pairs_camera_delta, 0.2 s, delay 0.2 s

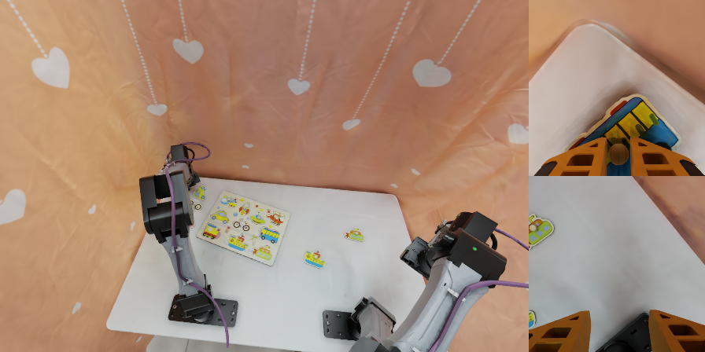R 400 229 603, 23 40 89, 70 56 -43, 34. L -327 30 958, -28 20 94, 84 -42 34, 11. Camera 811, 3 -63 -78

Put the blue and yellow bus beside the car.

R: position x=+0 y=+0 z=+0 grip=+1 | L: position x=-6 y=+2 z=+2 rotation rx=-0.2 ry=-1.4 rz=+0.3 grip=-11
